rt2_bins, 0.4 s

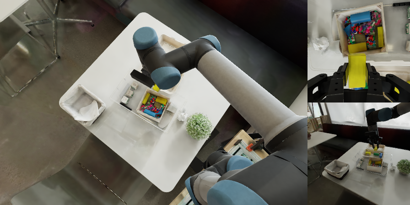R 476 3 191, -22 -2 -98, 94 27 -21, 28. Camera 274 197 945, 19 -16 -97, -64 -77 0

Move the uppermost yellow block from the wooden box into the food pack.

0 168 94 97 131 102 134 255
